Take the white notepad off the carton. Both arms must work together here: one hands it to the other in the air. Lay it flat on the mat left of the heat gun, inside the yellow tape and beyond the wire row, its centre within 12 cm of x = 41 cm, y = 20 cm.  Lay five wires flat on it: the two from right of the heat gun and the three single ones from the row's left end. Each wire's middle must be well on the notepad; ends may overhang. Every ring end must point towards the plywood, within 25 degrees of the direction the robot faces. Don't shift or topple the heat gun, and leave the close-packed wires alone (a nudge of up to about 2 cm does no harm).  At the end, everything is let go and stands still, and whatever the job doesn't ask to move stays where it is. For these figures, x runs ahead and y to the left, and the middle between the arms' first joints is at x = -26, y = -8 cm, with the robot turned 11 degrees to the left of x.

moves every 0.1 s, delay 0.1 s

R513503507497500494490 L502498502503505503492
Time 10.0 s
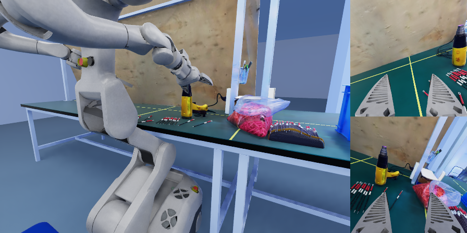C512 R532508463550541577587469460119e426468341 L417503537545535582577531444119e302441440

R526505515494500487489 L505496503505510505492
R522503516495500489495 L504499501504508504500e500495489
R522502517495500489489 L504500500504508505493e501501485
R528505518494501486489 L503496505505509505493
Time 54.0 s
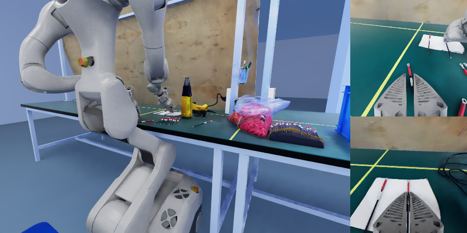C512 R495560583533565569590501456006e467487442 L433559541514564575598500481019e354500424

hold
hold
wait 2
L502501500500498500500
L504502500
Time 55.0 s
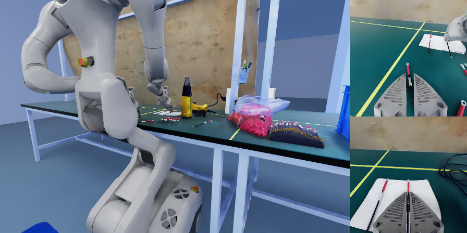C512 R494559583533564569590501456006e467487442 L434561541512564576599500484019e357500424

L501503501
L501502501
hold
L501501501e504500497
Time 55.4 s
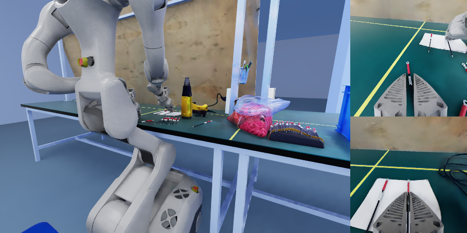C512 R494559583533564569590501456006e467487442 L434562540512564576599500485019e357500424

Le504500497
L500502500
L499503500
L499502500
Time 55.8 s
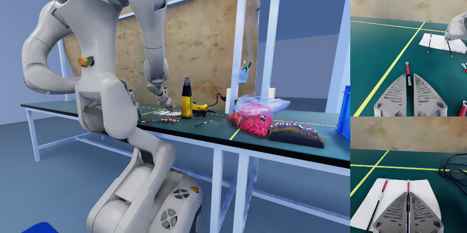C512 R494559583533564569590501456006e467487442 L434562541512564576599500484019e358500423

L499502500
L499503500
L500500500
hold
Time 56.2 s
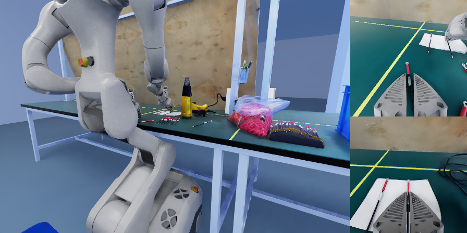C512 R494559583533564569590501456006e467487442 L435562541512564576599500485019e358500423

hold
hold
L500500500500500500481
L500500500500500500481
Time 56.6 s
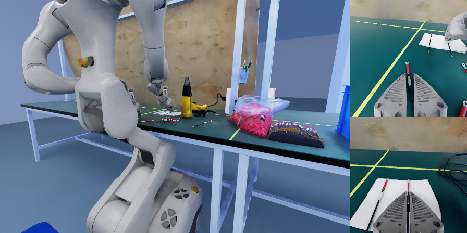C512 R494559583533564569590501456006e467487442 L435562541512564576599500485013e358500423

L500500500500500500494
L500500500500500500494
L500500500500500500494
L500500500500504500494
L501499500500509500494
L500500499500511500494
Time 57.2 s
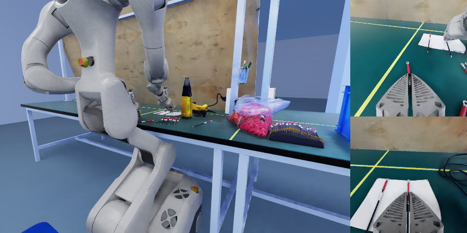C512 R494559583533564569590501456006e467487442 L435562541515564576598500481006e356500424

L500501498500511500494
L499501498500507500514
L499501498500503500514
L500501498500501500512
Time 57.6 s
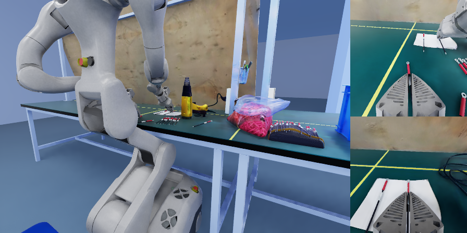C512 R494559583533564569590501456006e467487442 L435562541523563574595500470012e348498426

hold
hold
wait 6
L500500500499494500500
L500499499498489501500
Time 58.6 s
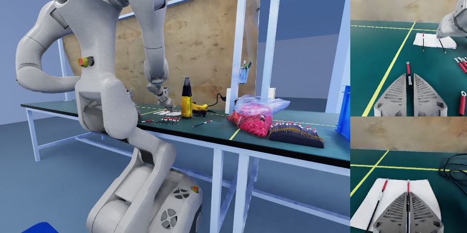C512 R494559583533564569590501456006e467487442 L435562541523564574596500470019e348498426

L500500501499492501496
L500503501
L498503501500499500482
L499501501500500500485
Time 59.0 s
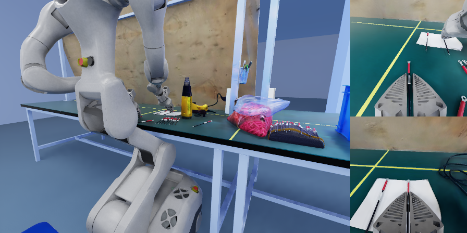C512 R494559583533564569590501456006e467487442 L435563540516565574598500478006e354500424

L499500501500500500494
L499501501500500501494
L499501501500500501494
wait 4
R500499500500501500514 L501495502
R500499500500501500506 L503489504
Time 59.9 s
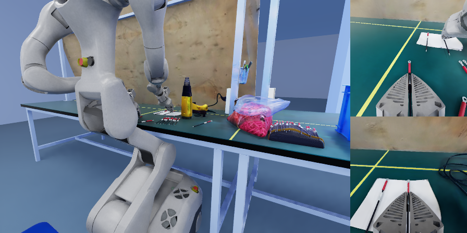C512 R494559583534564569590500456007e467487442 L435562541516565574598501478006e354500425

R500499501500500500508 L504488504
L504491503
R497488492 L510490508
R494477482e508517481 L516485515500502499494
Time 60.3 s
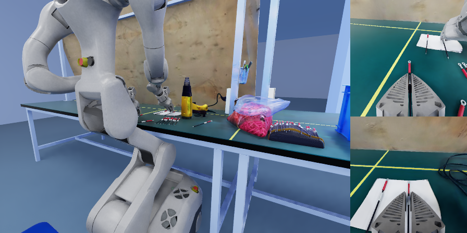C512 R494558583534564569590500456014e467488442 L435559542515565574598502478006e356501426

R494483482e508515483 L515486514
R499493476499498500500 L516490516501502499494
R499497467499496501500 L520495518500503499494
R500501467499497501500 L519496518500503499494
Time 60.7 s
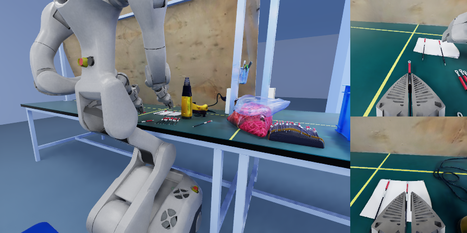C512 R492550574532564570591500458014e470495432 L442556549518565574597502475006e362504433

R503503466499498500500 L518496517500503499494
R502503463499497501500e497516465 L519498516500504498494
R502504460499496501500e495516463 L519497517500504498494
R498505471 L513498512
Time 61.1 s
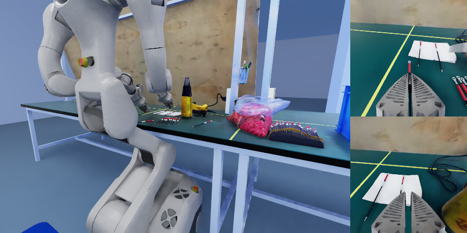C512 R494550562529564571592501461014e472501421 L448555555522565573596501471006e365506440

R501504471499498500500 L512497512501502500494
R504501466500497500500 L514498513500503500494
R503503461499497500500 L517498514500503499494
R501504473e497505476 L512497510
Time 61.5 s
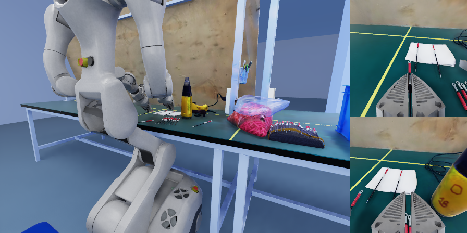C512 R494550550527564572594500465014e472505409 L452555560524565572595501468006e368507446

R503503474499498501500e497504476 L515497514500503499494
R506501468 L520498520500504499494
R509502461 L523496524501504500494
R504503474 L516496515
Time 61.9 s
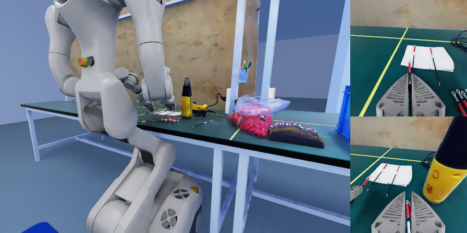C512 R497549536525564573594500467014e473507397 L459555567527565571593501464006e372507454

R506504476 L516496514500503499494
R512502470 L519499516500504499494
R515502465499501500500 L520497520500504499494
R507503477 L513496513
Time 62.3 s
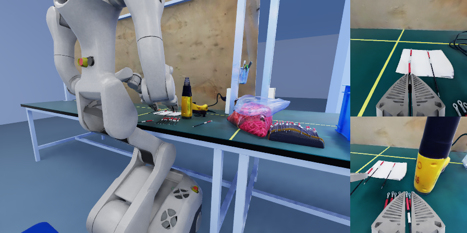C512 R501549527526564572594500466014e475508388 L465555572530565570592501460006e375507461

R510503479499502501500 L511496512500502499494
R519502475500504501500 L514498512500503500494e502496520
R521502471500505500500 L516497515e503495523
R511502482 L509496511501502499494
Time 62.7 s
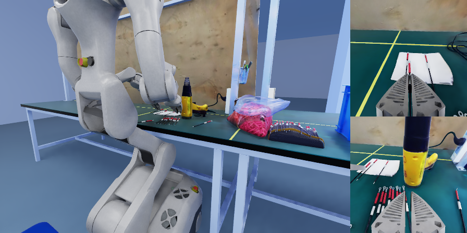C512 R509550516530564571592500461014e475507379 L470555577532566568590501457006e377505469

R515502484500504501500 L509496511
R525501482500506501500 L512498512500502499494
R527502480500506501500 L515496513500502499494
R529503483500507501500 L514497513501502499494
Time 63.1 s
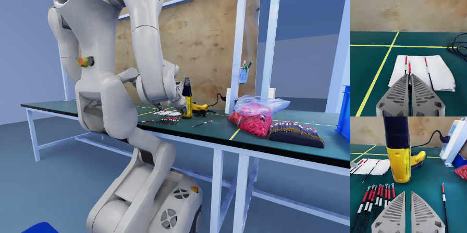C512 R519551509535564568589500455014e475506374 L474555582534565568589501455006e378504475

R531503486500508501500 L514499512501502499494
R532504488500508501500 L512499513501502499494
R520504492500505501500 L509497510
R521504494500505501506 L507499509
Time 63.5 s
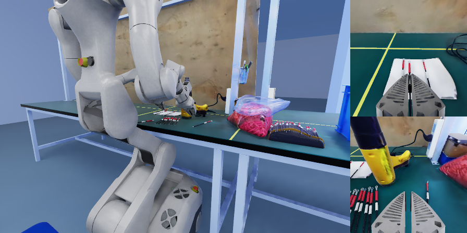C512 R530551505541564565585500447014e475506374 L478555586536565567588501453006e380502479

R529504495500507501506 L508502509
R531503496500508500500e495502512 L508503510500501499494
R524502498501506500500e495502511 L507501509
R519505498501505500500 L505501508
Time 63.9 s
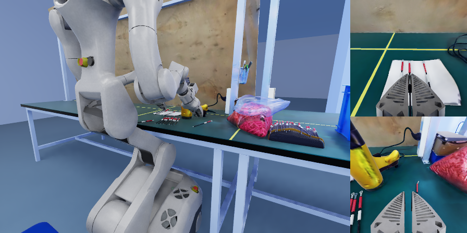C512 R540553503546565561580500440019e474506376 L480557588536565567588500452006e382501482

R516507499500504500500 L505502507
R513506499500503500500 L505502506
R512504499500503500500 L505500505
R510504499 L504499505
